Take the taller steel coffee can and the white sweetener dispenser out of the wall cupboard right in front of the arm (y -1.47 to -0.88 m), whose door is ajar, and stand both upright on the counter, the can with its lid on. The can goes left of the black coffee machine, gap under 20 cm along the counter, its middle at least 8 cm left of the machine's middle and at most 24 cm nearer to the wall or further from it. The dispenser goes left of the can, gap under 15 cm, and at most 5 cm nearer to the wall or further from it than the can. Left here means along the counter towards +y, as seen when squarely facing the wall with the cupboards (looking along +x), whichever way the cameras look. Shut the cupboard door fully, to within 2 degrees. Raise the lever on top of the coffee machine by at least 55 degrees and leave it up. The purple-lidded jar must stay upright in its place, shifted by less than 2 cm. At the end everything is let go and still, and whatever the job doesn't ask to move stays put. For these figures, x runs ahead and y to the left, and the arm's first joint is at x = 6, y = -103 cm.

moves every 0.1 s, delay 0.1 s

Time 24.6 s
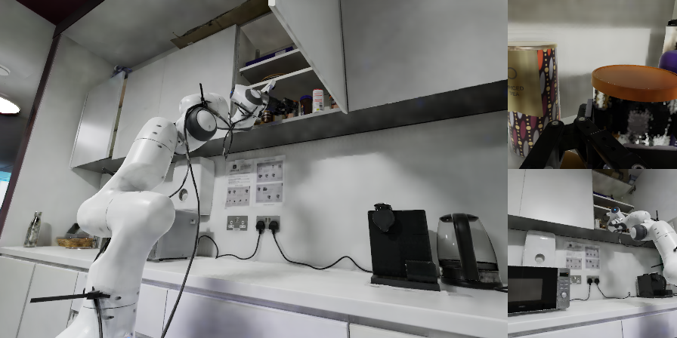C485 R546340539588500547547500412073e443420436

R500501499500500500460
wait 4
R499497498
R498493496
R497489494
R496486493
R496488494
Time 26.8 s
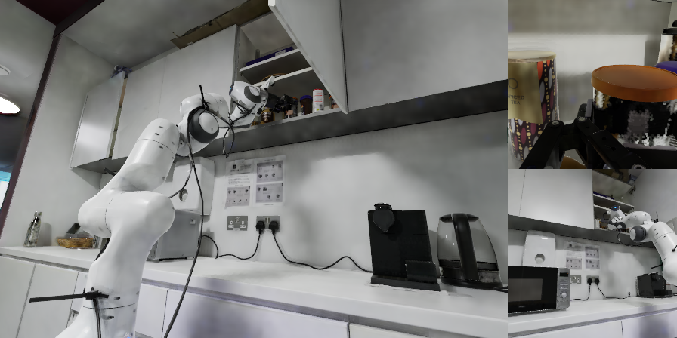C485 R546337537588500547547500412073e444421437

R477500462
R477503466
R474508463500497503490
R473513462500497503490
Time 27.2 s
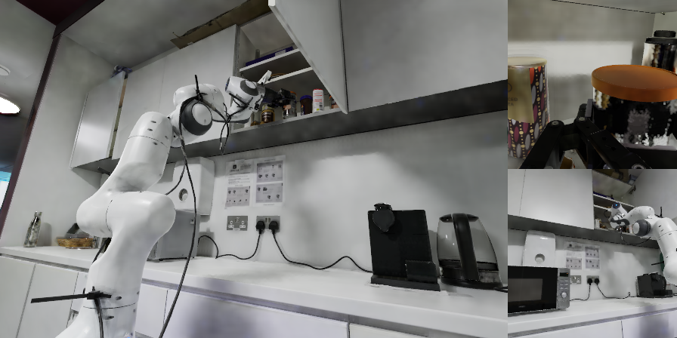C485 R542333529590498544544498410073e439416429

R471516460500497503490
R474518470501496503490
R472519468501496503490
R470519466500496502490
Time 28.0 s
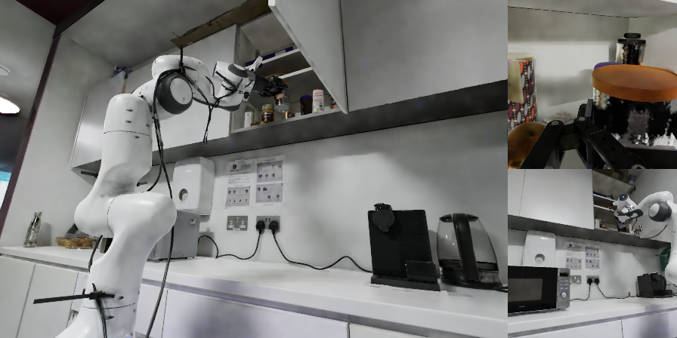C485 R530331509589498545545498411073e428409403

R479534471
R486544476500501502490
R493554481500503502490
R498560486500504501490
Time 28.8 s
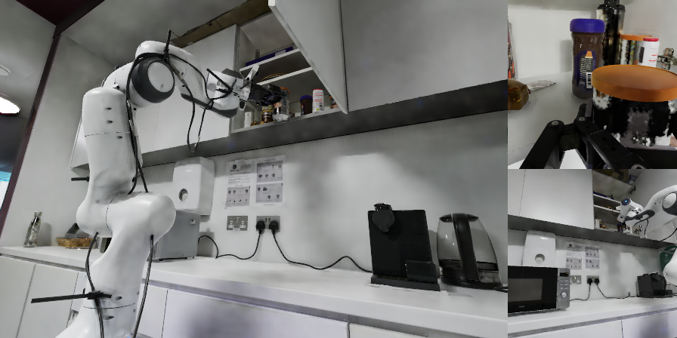C485 R529351499593501537537498407073e421410387

R498549492502501500490
R498550492502501499490e481505482
R499555492502502499490e480505484
R497546493
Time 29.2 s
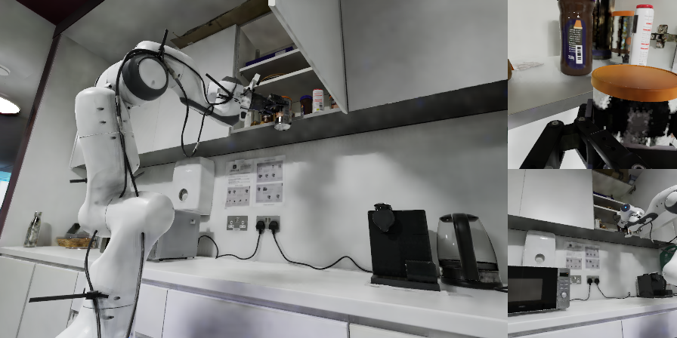C485 R532363497595501532532499405073e418411384

R497548494501501499490
R497549493501501499490
R499555492502502499490
R497546493
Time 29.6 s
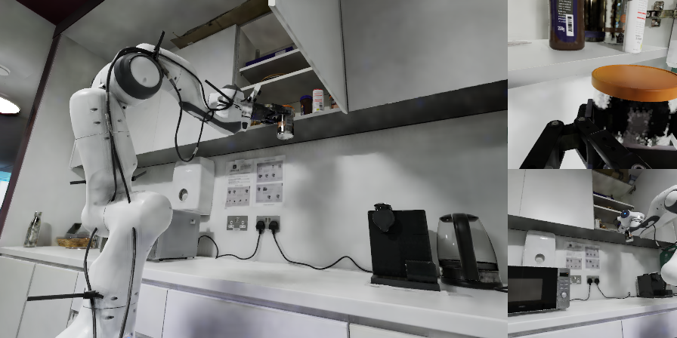C485 R534374496596501528528498404073e415411384

R497547492502501499490
R497548491502502499490
R498553489502503499490
R496545490
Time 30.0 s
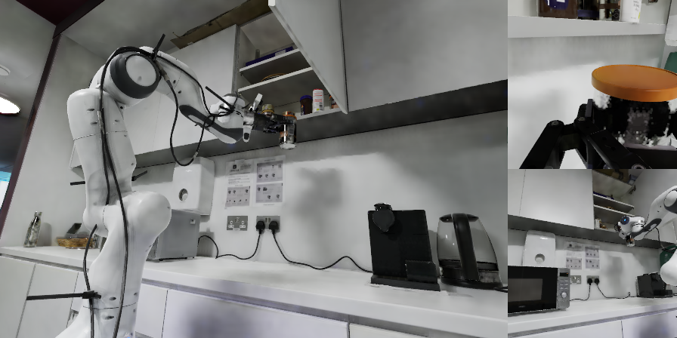C485 R537386495597501524524498403073e413411384

R497546490501502499490
R497547490502503499490
R499552489502503499490
R497543491
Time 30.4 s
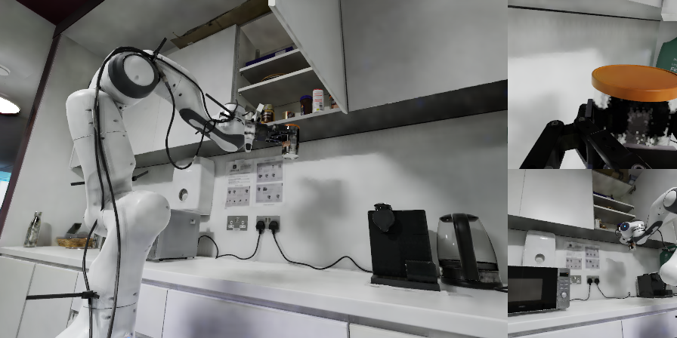C485 R539398493598501520520498402073e412411384

R498544492501502499490
R500546492501502499490
R502552492502503499490
R500543495
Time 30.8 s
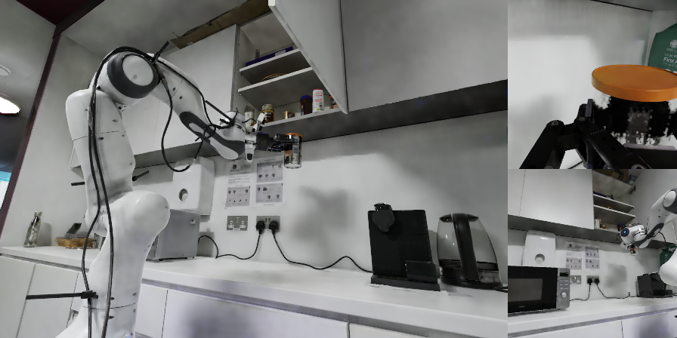C485 R542410490599502515515498401073e412411385

R501545496502501499490
R502546496501501498490
R505551495501502498490
R502543496
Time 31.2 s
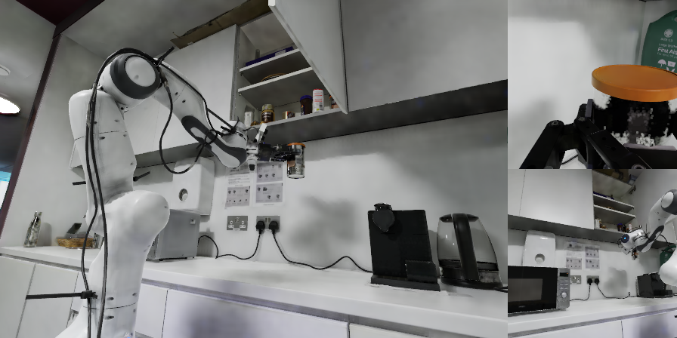C485 R545420489599502511511499401073e413411387

R503544497501501499490
R503544497502500498490
R505549496502501498490
R502541497
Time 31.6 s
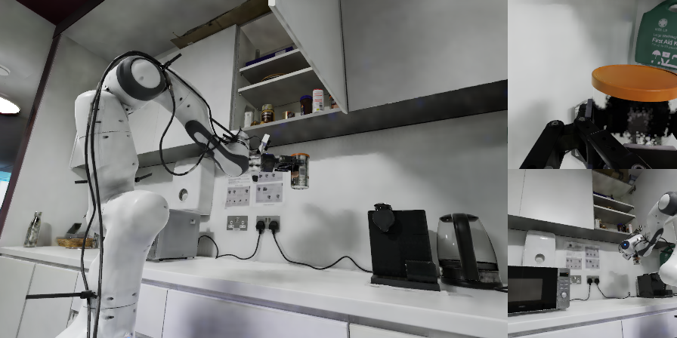C485 R548431487600502507507498400073e415410390

R503543497501500499490
R504544497501500498490
R506549496
R503541497501499499490
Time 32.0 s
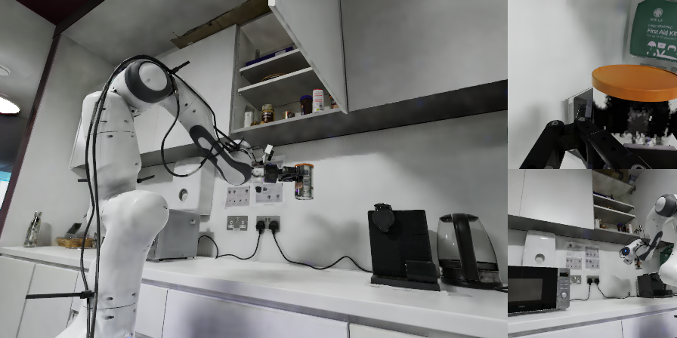C485 R552442486600502504504498400073e418409394

R504543497502499499490
R505544497502500499490
R506549496
R503541497
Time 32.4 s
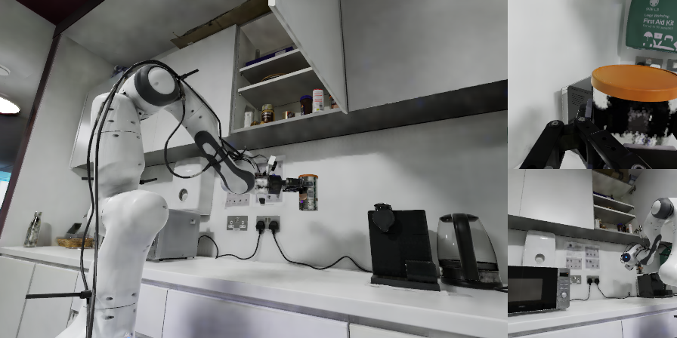C485 R556453485600502500500498400073e422409399

R504543497501499499490
R505544496501500499490
R506549495
R503540497502499499490
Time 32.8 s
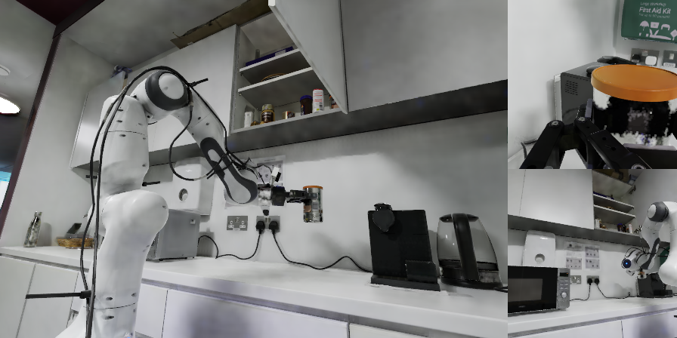C485 R559464483600502497497498400073e426409405

R504542497502499499490
R505543497502499498490
R507547497502499498490
R505538498
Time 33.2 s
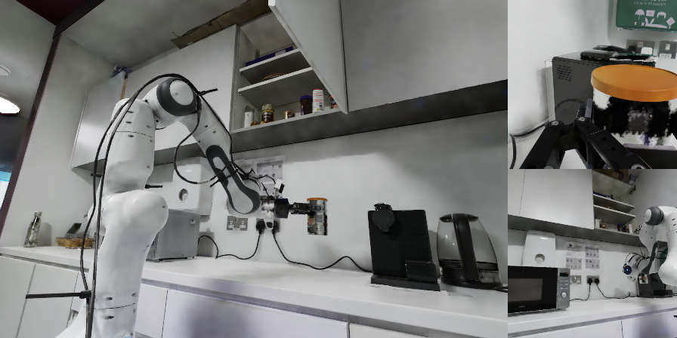C485 R563475482600501494494498400073e431410411

R505540499501498499490
R506541500501498499490
R507543500
R505547501502498499490
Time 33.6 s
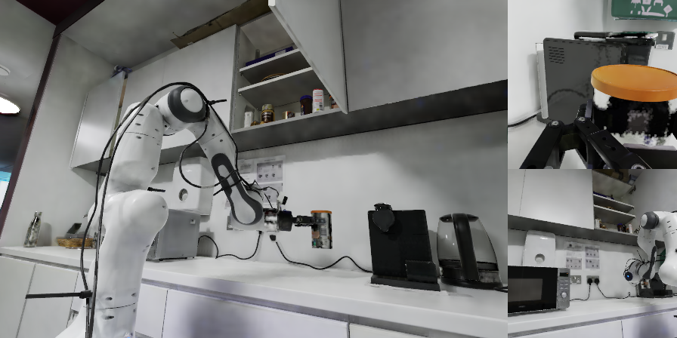C485 R566487480600501491491498400073e437413418

R503546502502497499490
R500541503502497499490
R498529504502496499490
R496523505502496499490
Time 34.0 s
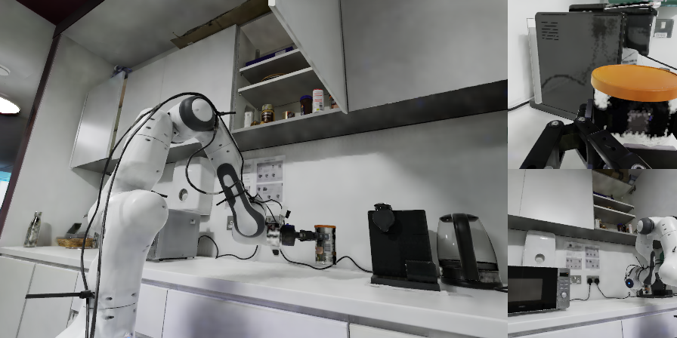C485 R568500479599502489489498401073e443416425

R495519505502495498490
R493517505502495498490
R492517505501495499490
R492515506501495499490
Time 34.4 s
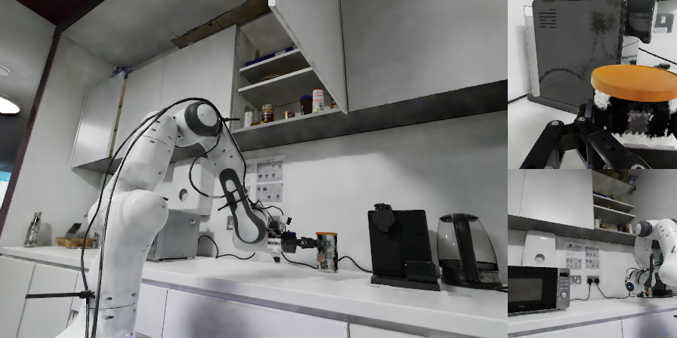C485 R569505479599501488488498401073e445418429

R492513506502495499490
R491512506502495499490
R491512506502495499490
R491511506502494499490
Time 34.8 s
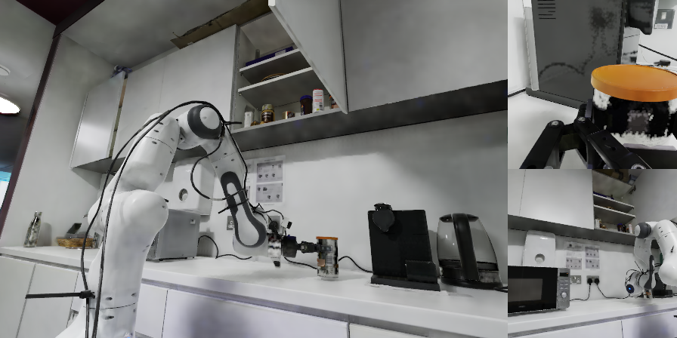C485 R569509479599502488488498401073e447419431

R491508506502494499490
R491505505502495498490
R491502505502495499490
R491502505501495499490
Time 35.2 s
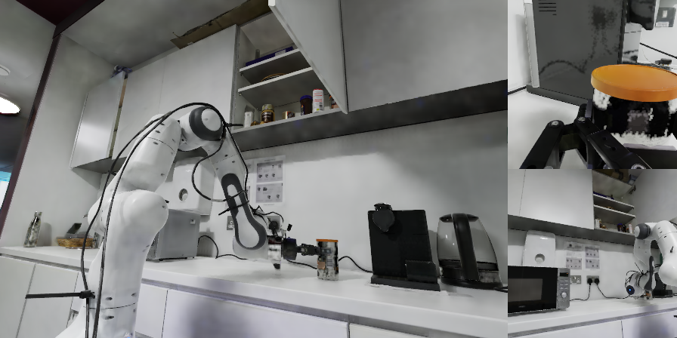C485 R569510479599501488488498401073e448420432

R491502505501495499490
R490503505501495499490
R490503503501496499490
R491503501501497500490
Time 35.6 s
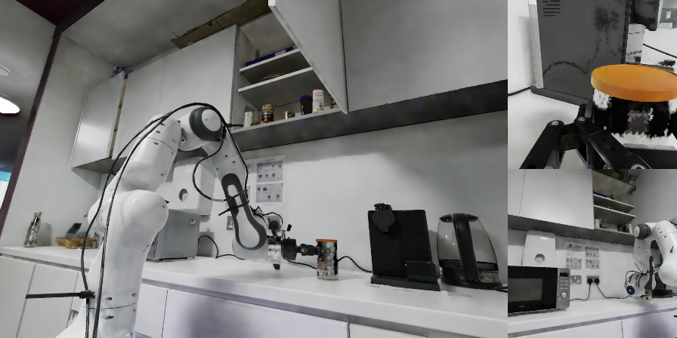C485 R569510480600500491491499400073e448420432

R493502499
R495502497
R496502496
R497502497
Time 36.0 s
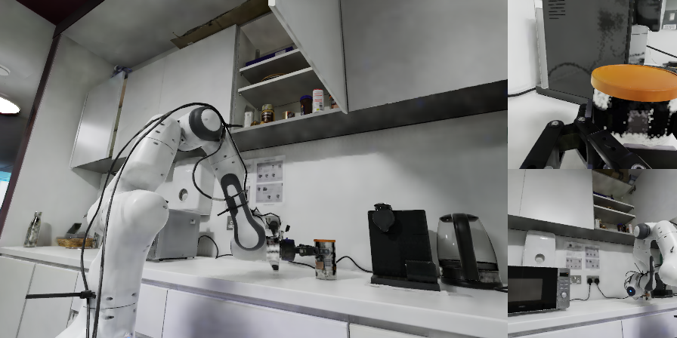C485 R568510481600499493493500400073e447420432

R498502497
R499502498
R500502499
R501502500
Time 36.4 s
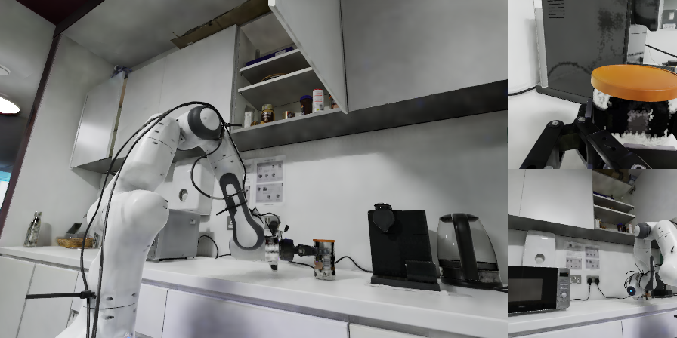C485 R567510480600500493493500400073e447419431

R501502500
R501502500
R501502500
R501502500
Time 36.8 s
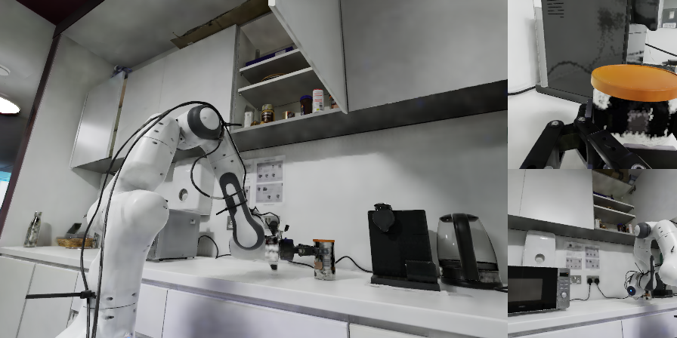C485 R567510480600500493493500400073e446419431

R501502500
R501502500
R501502500
R501502500500500500515
R501502500500500500515
R501502500500500500515
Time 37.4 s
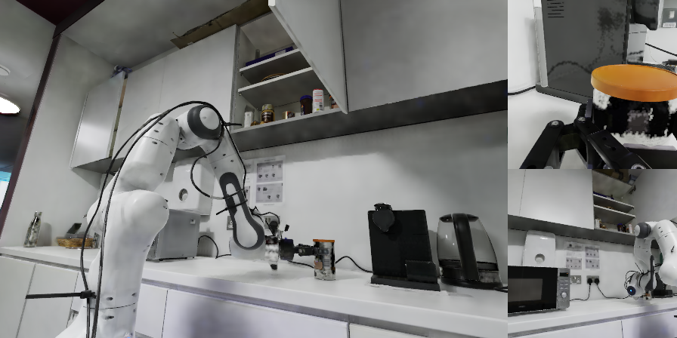C485 R567511480600501493493500400076e446419431

R502499500500501499509
R503496501
R503496501
R503496501
R503496501
R502496501
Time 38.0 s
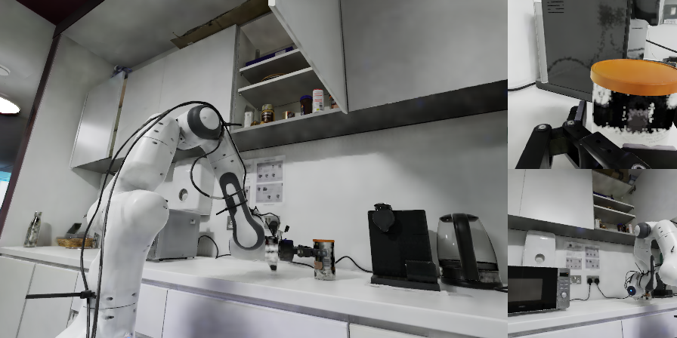C485 R567512480600502493493500400088e446419431

R502498500
hold
R485497501
R470495502
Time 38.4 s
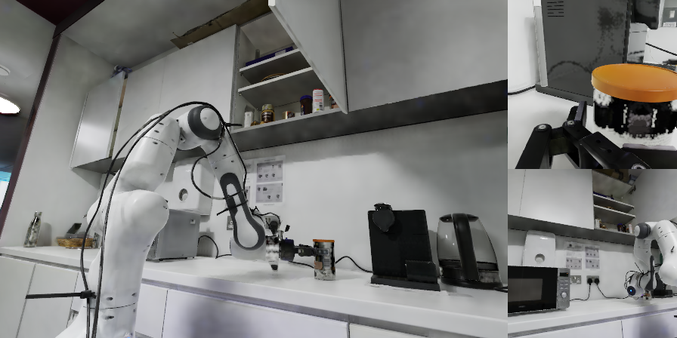C485 R567511480600500493493500400088e446419431

R465493502
R456483501499499500500
R452472499499498501500
R457449497499496501500
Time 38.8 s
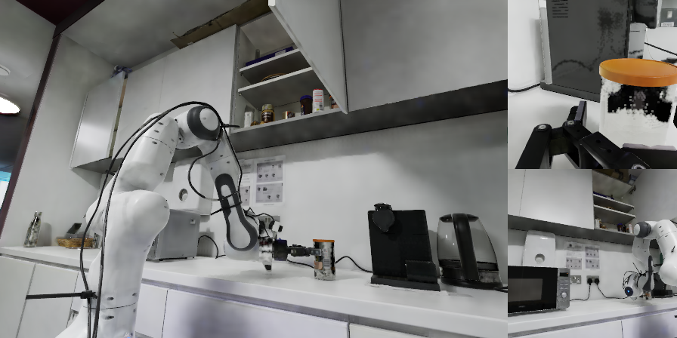C485 R560511483600500492492500400088e444418430

R463431495499494501500
R469418493499493501500
R472415492499492502500
R473416492499491503494
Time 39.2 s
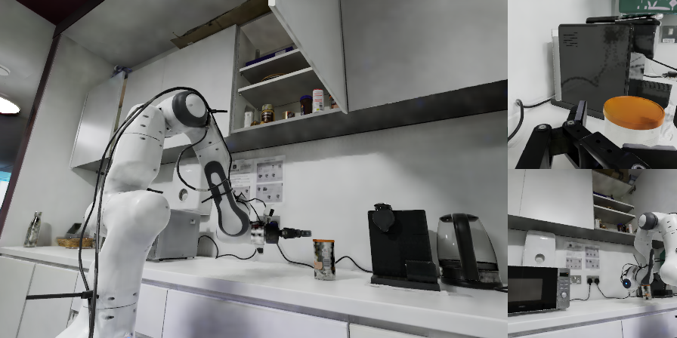C485 R553493484600498496496500400088e434412419

R474419491499491503494
R475421491499491503494
R475423492499491502500
R476424492499491502500
